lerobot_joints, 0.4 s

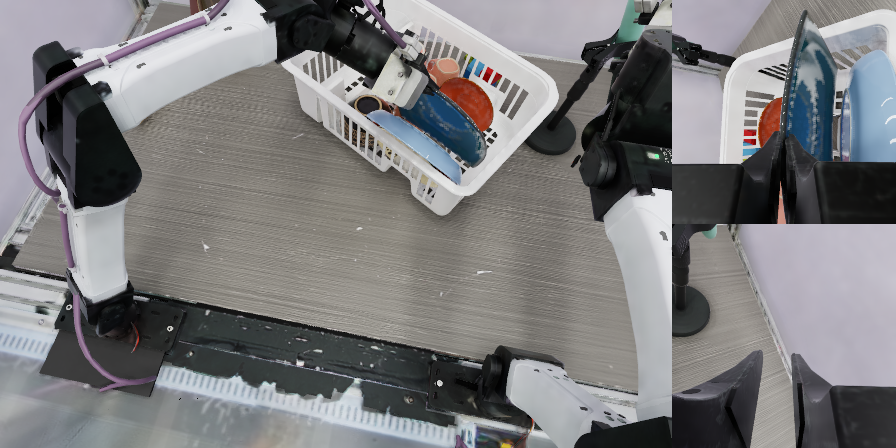R joints 0 65 59 -13 33 -16, 347 -403 289, 80 -55 -27, -41 -80 44, 24. L joints -40 115 111 -34 46 79, 358 -120 254, -5 -90 -43, -64 36 -68, 4. Camera -98 -68 715, 43 8 -90, 19 -98 1
{"right_j1.pos": 0.2, "right_j2.pos": 64.7, "right_j3.pos": 58.9, "right_j4.pos": -12.7, "right_j5.pos": 33.5, "right_j6.pos": -16.3, "right_grip.pos": 26, "left_j1.pos": -39.6, "left_j2.pos": 115.2, "left_j3.pos": 110.5, "left_j4.pos": -33.9, "left_j5.pos": 46.1, "left_j6.pos": 79.4, "left_grip.pos": 5}

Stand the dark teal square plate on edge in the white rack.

{"right_j1.pos": 0.2, "right_j2.pos": 64.7, "right_j3.pos": 58.9, "right_j4.pos": -12.7, "right_j5.pos": 33.5, "right_j6.pos": -16.3, "right_grip.pos": 26, "left_j1.pos": -39.6, "left_j2.pos": 116.3, "left_j3.pos": 110.4, "left_j4.pos": -32.5, "left_j5.pos": 44.5, "left_j6.pos": 79.2, "left_grip.pos": 0}
